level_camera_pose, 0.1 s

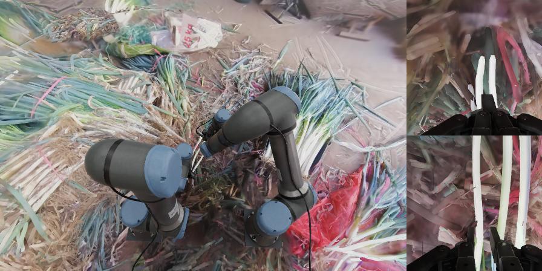R 24 1136 703, -22 97 8, -88 -23 42, 20. L -118 1089 456, -9 100 4, -89 -10 44, 1. Camera 1244, -1 83 55, 100 1 0
R506784426478597508412477542020 L470772364491600504411490544001

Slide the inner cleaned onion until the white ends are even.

R507785426478597510413476542019 L470772364491600504411490544000
